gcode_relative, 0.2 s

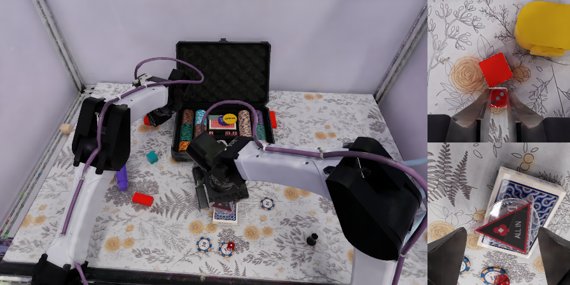R 248 -8 47, 33 11 -94, 31 -95 0, 71. L 551 239 31, 45 61 -65, 79 -61 -3, 16. Camera -112 -12 712, 65 4 -76, 7 -100 0

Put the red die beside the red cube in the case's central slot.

T1 G91 G1 X-1.4 Y0.1 Z2.4 A-0.1 B0.0 C-0.1 S71.7
T2 G91 G1 X-0.2 Y0.0 Z24.5 A0.0 B0.0 C0.0 S0.0
